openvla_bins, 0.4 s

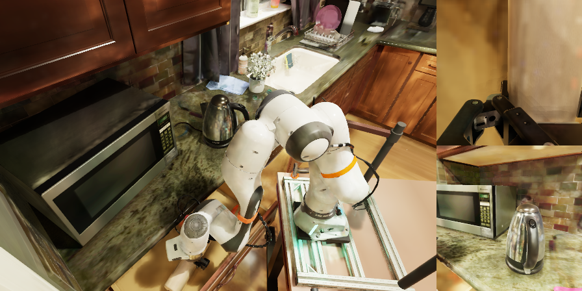R -107 447 971, -12 63 76, 86 45 -24, 64. Camera 843, 0 -72 -69

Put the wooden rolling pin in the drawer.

128 128 129 128 128 128 70
